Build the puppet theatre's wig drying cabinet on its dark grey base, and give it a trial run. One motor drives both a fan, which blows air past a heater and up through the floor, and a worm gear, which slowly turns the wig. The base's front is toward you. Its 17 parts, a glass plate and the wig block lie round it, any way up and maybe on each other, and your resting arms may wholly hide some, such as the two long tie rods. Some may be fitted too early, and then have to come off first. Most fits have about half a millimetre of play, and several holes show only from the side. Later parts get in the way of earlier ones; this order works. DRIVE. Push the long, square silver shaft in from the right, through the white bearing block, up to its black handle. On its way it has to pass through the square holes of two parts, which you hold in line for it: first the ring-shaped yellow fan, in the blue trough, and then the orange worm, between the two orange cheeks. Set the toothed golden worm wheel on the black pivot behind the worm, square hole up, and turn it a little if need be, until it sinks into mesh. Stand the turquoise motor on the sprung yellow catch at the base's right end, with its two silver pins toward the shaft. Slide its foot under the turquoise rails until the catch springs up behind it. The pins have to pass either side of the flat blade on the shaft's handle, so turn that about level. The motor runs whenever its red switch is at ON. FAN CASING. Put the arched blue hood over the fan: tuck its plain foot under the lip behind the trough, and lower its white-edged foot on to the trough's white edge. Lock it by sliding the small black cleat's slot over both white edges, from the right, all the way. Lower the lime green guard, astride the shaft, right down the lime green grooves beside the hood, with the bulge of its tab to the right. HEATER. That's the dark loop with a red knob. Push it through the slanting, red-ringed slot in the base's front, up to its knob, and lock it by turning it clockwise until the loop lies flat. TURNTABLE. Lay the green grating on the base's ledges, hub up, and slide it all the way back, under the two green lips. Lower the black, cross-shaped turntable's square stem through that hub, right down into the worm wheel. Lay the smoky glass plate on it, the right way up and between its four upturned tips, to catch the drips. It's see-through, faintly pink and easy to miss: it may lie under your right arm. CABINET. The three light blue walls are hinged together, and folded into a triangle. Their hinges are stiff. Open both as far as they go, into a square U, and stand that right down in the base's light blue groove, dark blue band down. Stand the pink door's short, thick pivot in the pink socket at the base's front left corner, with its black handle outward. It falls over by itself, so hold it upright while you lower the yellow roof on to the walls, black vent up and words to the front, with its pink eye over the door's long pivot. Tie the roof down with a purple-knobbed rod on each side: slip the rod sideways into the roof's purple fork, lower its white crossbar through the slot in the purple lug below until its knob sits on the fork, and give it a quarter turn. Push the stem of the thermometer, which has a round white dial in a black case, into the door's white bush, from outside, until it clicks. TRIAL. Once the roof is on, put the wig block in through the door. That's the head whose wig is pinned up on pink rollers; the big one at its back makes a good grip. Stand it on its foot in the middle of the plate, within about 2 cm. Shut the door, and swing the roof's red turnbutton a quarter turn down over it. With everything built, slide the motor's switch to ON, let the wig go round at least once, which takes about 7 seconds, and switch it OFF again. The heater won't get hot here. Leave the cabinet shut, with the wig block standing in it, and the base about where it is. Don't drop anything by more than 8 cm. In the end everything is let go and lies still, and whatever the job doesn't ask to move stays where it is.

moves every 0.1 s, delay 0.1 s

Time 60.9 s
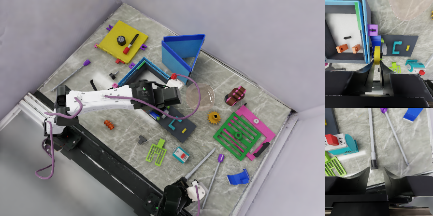C575 R529709214554573542563498422045 L501692297524593529575501434016

R500516514503495502500
R499518512502495502500
R498516510501495502500
R498514510502496501500
R498514509502496501500
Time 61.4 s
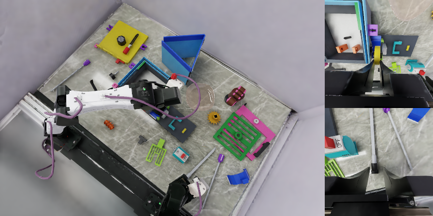C575 R531713217553573543564499423045 L501692297524593529575501434016

R499516508502496502500
R500516507501497502500
R499514507501497502500
R496511507501496502500
R495509506502496501500
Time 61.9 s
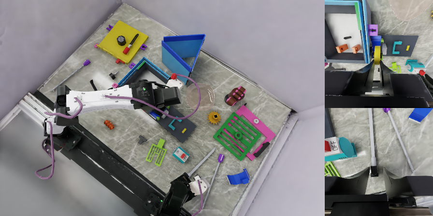C575 R532715218553573543564499423045 L501692297524593529575501434016

R495508505502497501500
R495509504502497502500
R495509504502497502500
R496508503502497502500
R497503503
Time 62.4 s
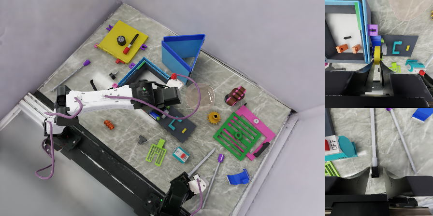C575 R532717218552573544565499424045 L501692297524593529575501434016

R499500503
hold
hold
hold
hold
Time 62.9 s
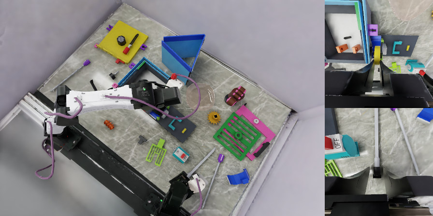C575 R531717220550573547567502426045 L501692297524593529575501434016

hold
hold
hold
R500500499499501500463
R500500499499501500463
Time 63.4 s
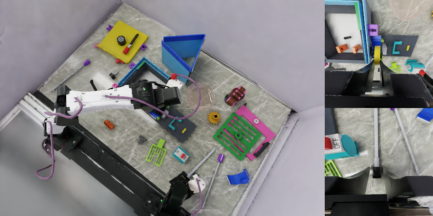C575 R531717220550573547567502426040 L501692297524593529575501434016

R500500499499501500475
R501500499499501500487
R501500499499501500487
R501500499499501499487
hold
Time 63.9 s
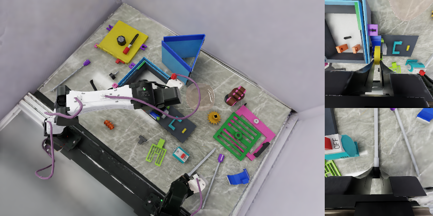C575 R531717220550573547567502426022 L501692297524593529575501434016

hold
hold
hold
hold
hold
